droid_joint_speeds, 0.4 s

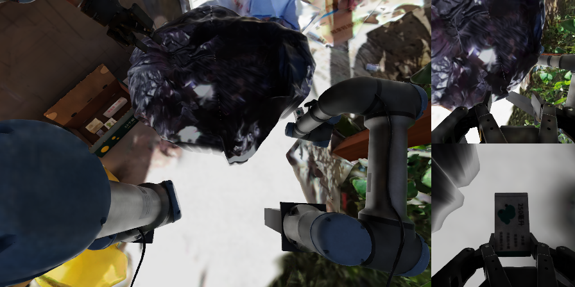R joints -99 -176 -92 18 99 -23, 599 -502 28, 36 9 -93, 24 -97 0, 52. L joints -68 -91 -97 -99 57 34, 494 207 729, -4 -60 -80, -12 -79 60, 64. Camera 76 -2 1183, 28 3 -96, 5 -100 -2

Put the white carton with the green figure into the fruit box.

[0.00, 0.00, 0.00, 0.00, 0.00, 0.00, 0.42, -0.29, 0.02, 0.25, -0.10, -0.26, -0.46, 0.28]
